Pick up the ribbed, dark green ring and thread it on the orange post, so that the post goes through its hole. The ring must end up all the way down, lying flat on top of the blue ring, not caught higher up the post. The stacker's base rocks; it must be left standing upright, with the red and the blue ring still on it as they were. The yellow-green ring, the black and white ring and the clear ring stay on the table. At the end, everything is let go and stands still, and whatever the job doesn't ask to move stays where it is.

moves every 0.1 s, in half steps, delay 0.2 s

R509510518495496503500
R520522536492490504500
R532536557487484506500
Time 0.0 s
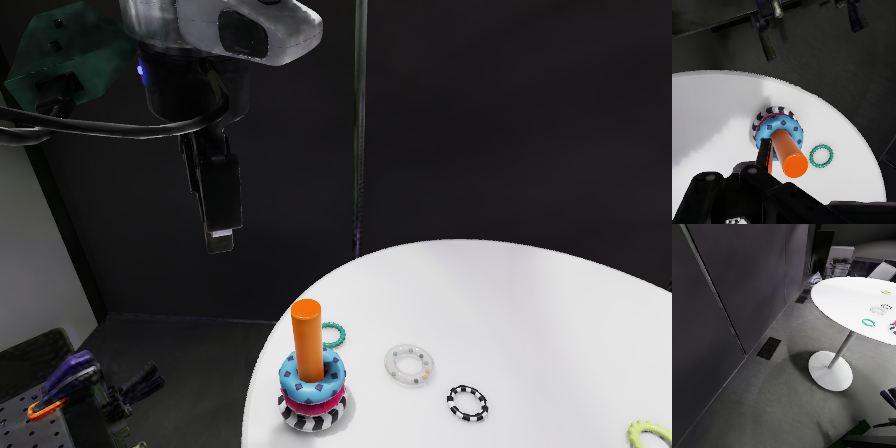C529 R467549335486598516460479589087e364461289

R547546570485480508500
R557552577483478507500
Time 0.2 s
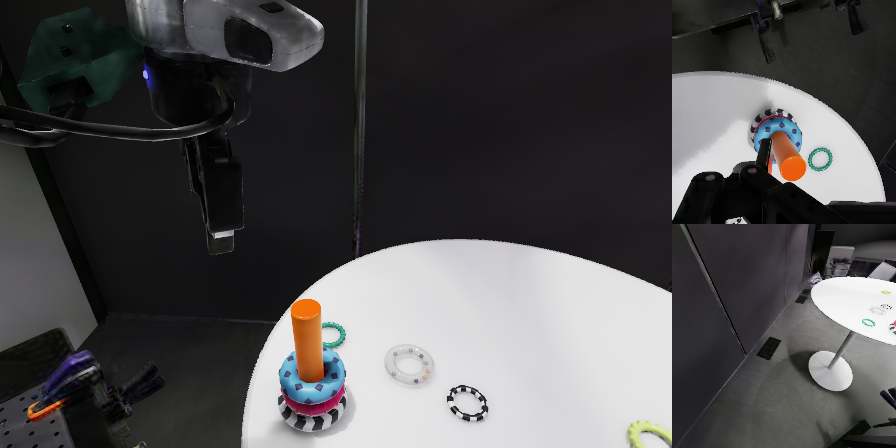C529 R467552338483598514458481588087e367460291

R551538558487484506500
R552540559487482506500
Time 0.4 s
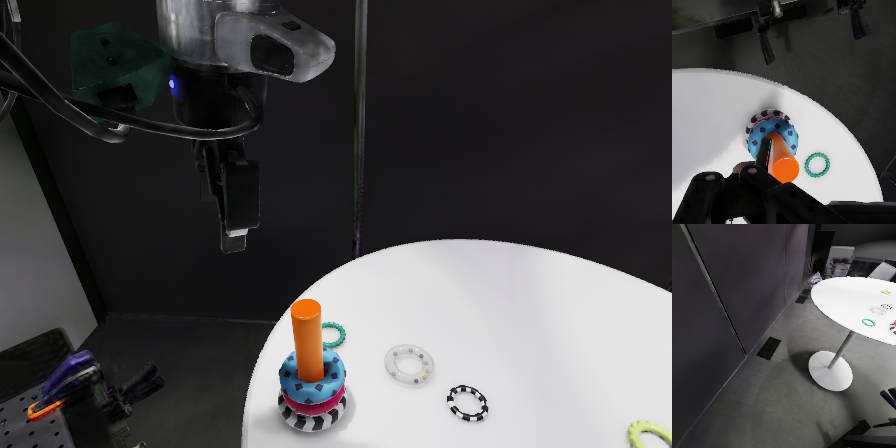C529 R468554342482598510455483587087e371459294

R554542560487480506500
R556546568487478506500
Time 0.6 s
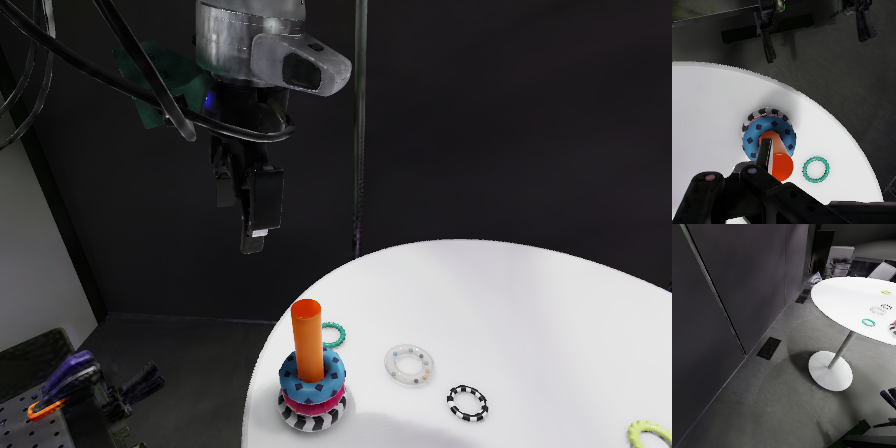C529 R471559347479598504451486586087e379458300

R545534555490484505500
R547540557487482506500
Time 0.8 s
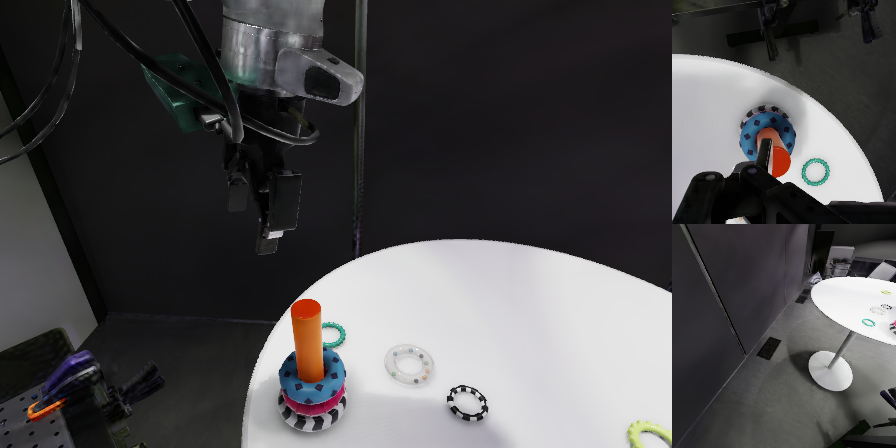C529 R474562351477597500447488584087e385458305

R548544560487480506500
R551550565487478508500
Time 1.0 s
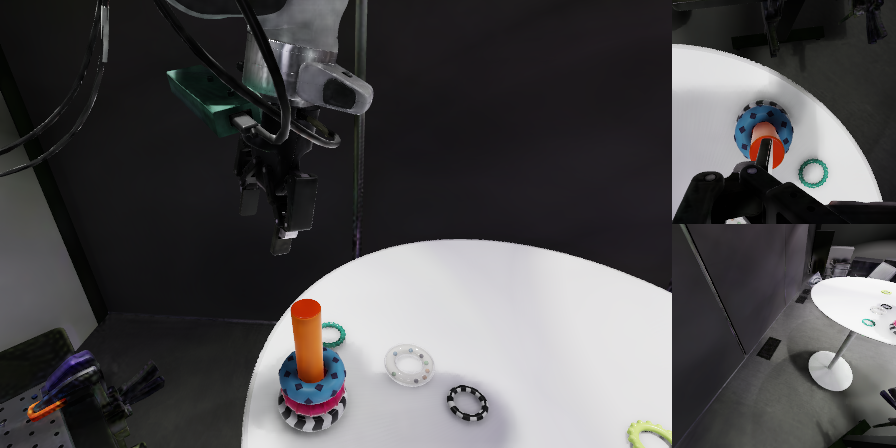C529 R476566355476597496444490582087e390459309

R541536549489482507500
R541542549487482508500
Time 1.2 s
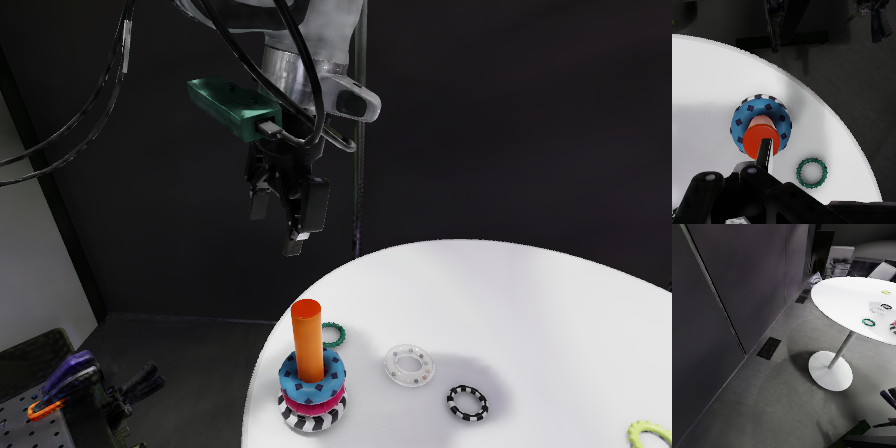C529 R479569359475596492441491580087e395460314

R542544551484480510500
R544548558482478509500
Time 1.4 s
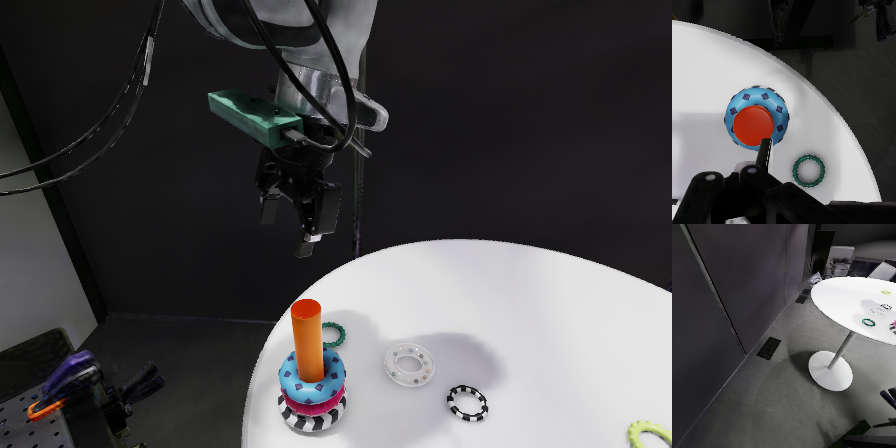C529 R481573363474596489438492578087e400462319

R538536546485482508500
R540542546485480508500
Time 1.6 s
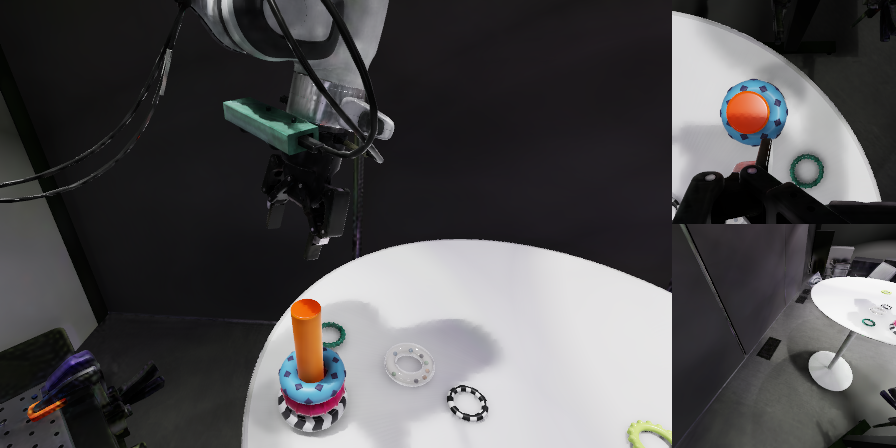C529 R483577367472595485435493576087e404465324

R544546546482478509500
R549552551480476508500
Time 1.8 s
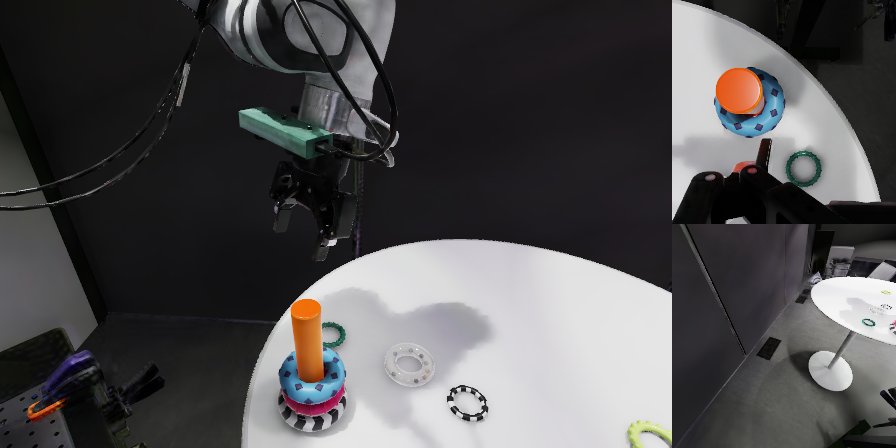C529 R484581370471594481432494573087e409468329

R540538540485480508500
R541546543485480508500
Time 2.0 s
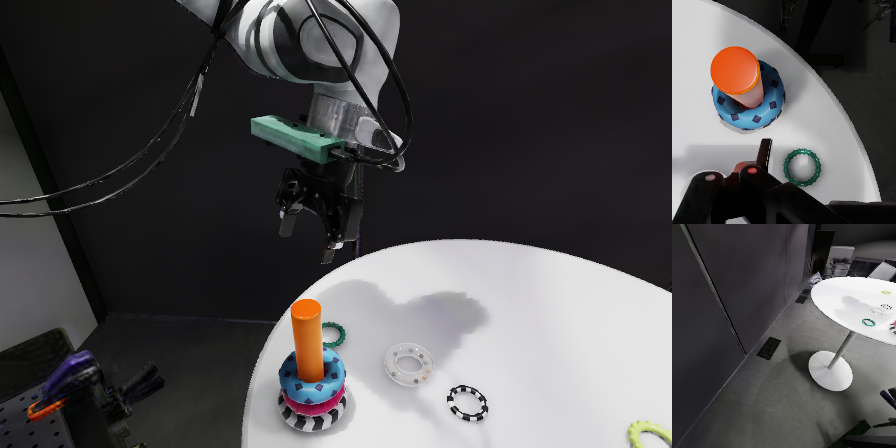C529 R486584374471592476429496570087e413471333

R542550545482478509500
R547556551480476508500
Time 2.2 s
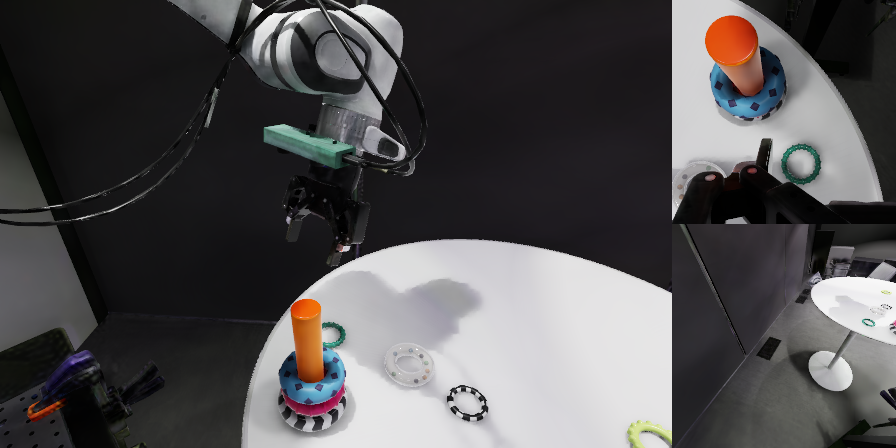C529 R488589377470591472426497568087e417475338

R540542540486482506500
R539550542485482508500
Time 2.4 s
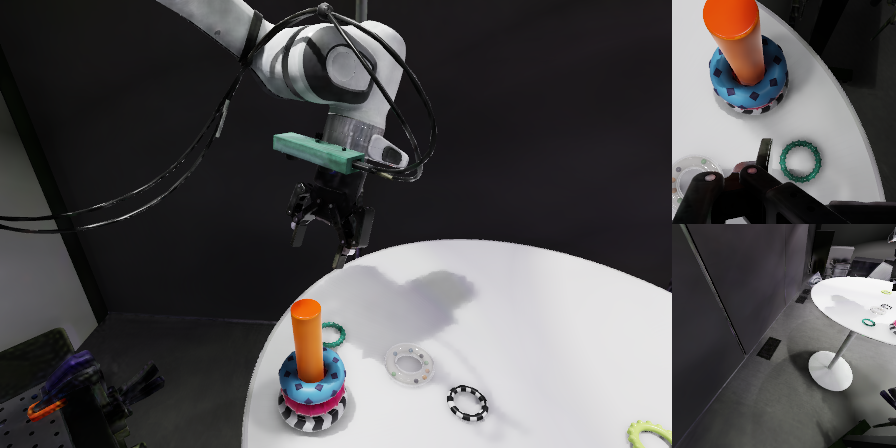C529 R490593380469589467423497564087e420480342

R540554540483480507500
R545560544482476509500
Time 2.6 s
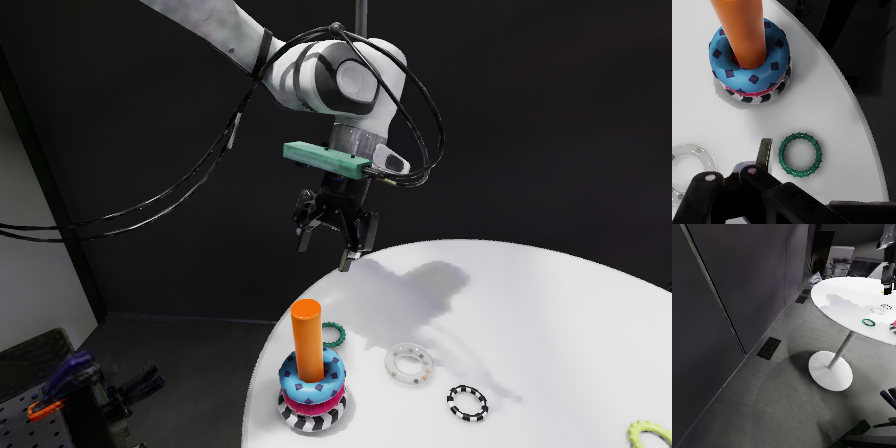C529 R492597383469588463421498561087e423486346

R537546535486480506500
R534554532486480506500
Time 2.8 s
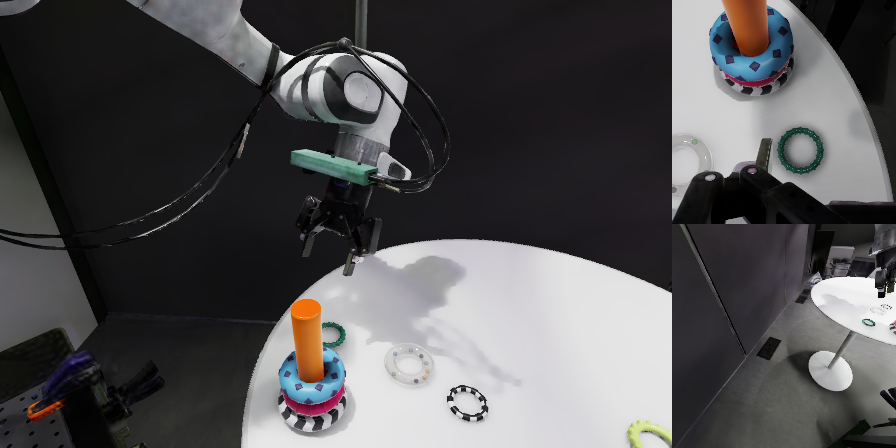C529 R493601386469586459418499558087e426491350

R532552525486482506500
R529550522486482506500
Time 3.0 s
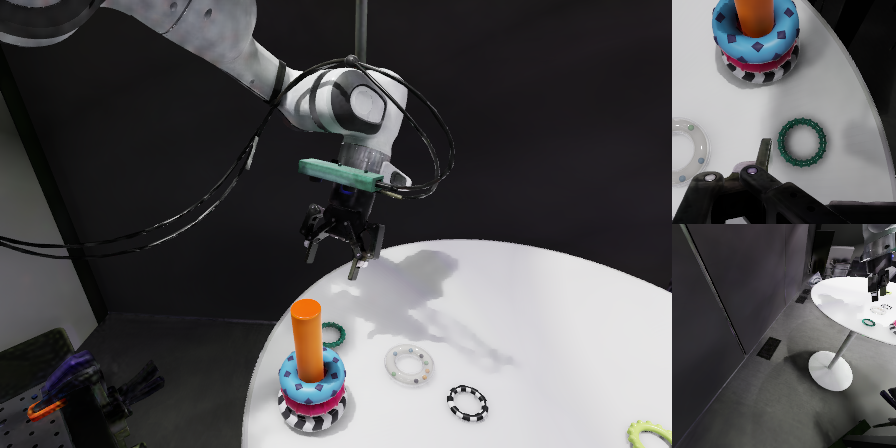C529 R495606388470584455416499554087e429498354

R527546519487484506500
R526538517488484505500
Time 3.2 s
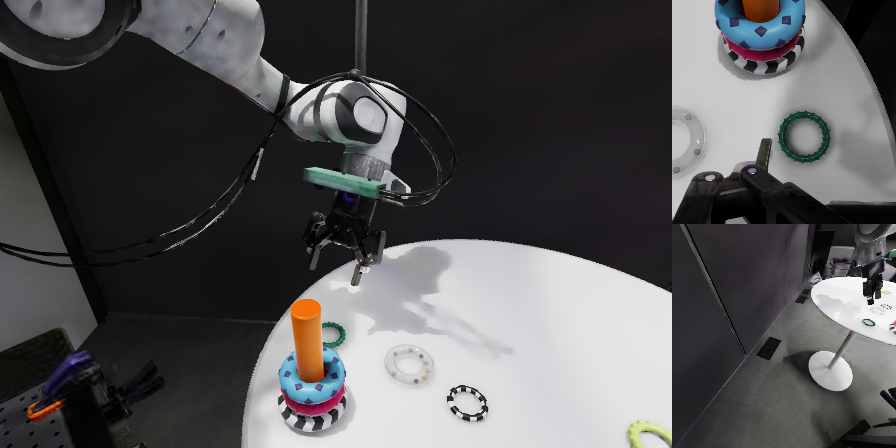C529 R496611389470582451414499551087e431503356

R522530511491486503500
R518520504493488502500
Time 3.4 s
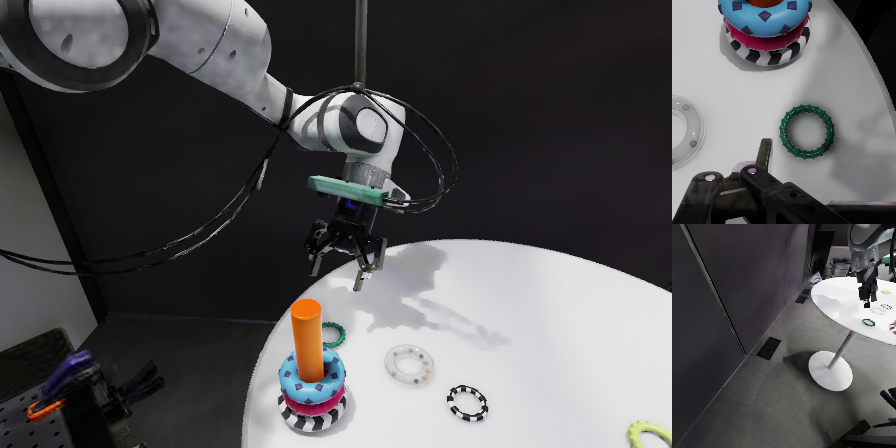C529 R497615390470580448413499549087e432509358

R513512500493490502500
R509508497493490502500
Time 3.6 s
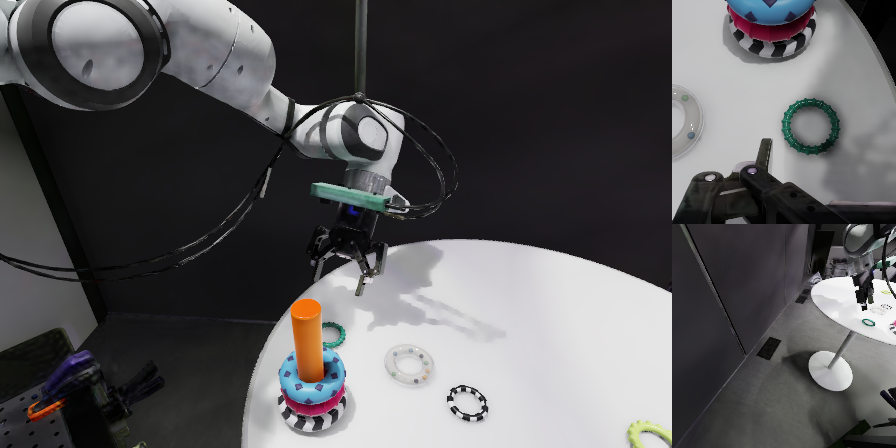C529 R497618391471579446412499547087e433512360

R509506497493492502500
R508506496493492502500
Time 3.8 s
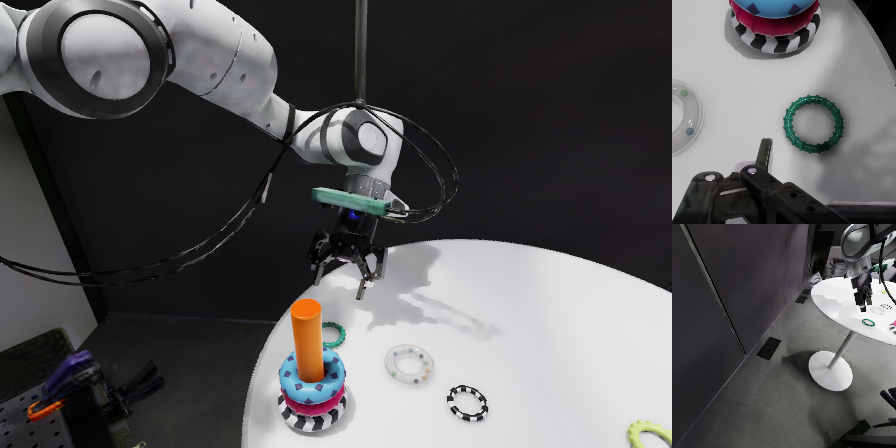C529 R497619390471579445411499546087e433514360

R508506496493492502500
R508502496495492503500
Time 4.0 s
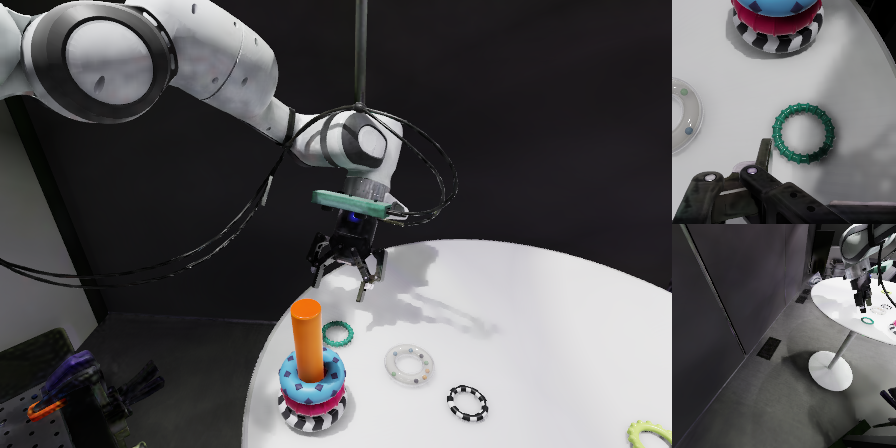C529 R497621390471578444411499545087e433515360

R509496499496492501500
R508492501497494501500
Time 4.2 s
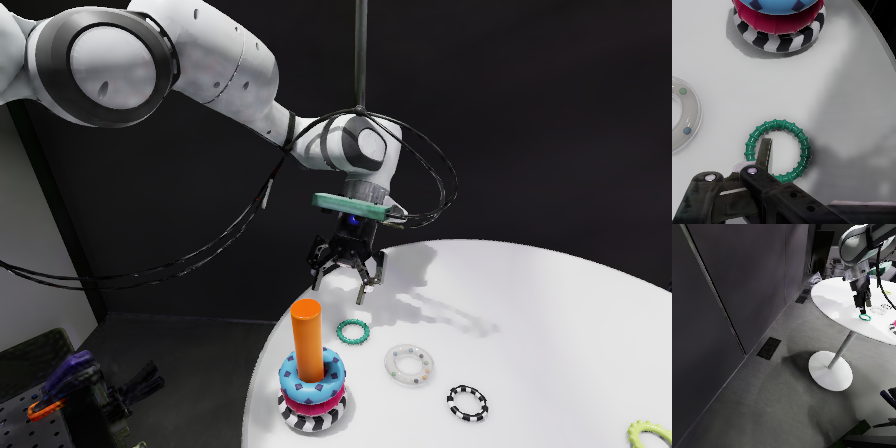C529 R497622390472577443410499544087e433516361

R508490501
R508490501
